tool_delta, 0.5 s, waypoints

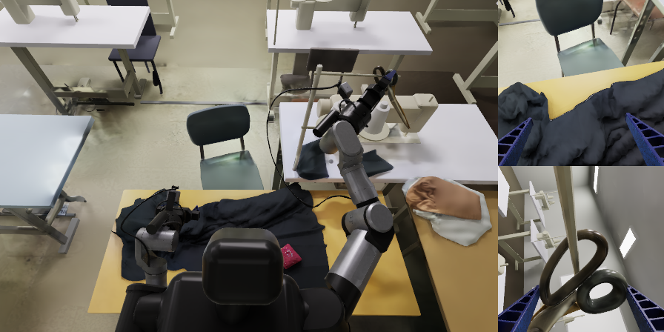R 463 615 761, 62 -16 77, -1 -98 -20, 91. L -259 1054 522, 11 61 78, 99 0 -14, 103. Camera 1297, 1 83 56, 100 -1 0

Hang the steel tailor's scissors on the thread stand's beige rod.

R507484496501498543459
